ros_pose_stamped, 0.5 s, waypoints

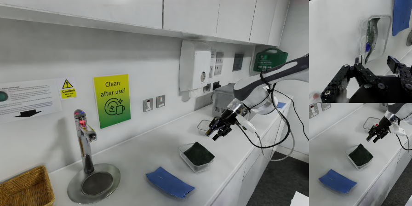R 498 1 131, 35 48 -80, 22 79 57, 61. Camera 144 650 537, 75 -59 -31, -62 -79 0
pose: {position: {x: 0.4982, y: 0.0008, z: 0.1307}, orientation: {x: 0.157, y: 0.937, z: 0.280, w: 0.140}}
gripper: {position: 0.0605}

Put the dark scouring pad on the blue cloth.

pose: {position: {x: 0.5124, y: 0.0437, z: 0.0851}, orientation: {x: 0.169, y: 0.935, z: 0.278, w: 0.143}}
gripper: {position: 0.0591}
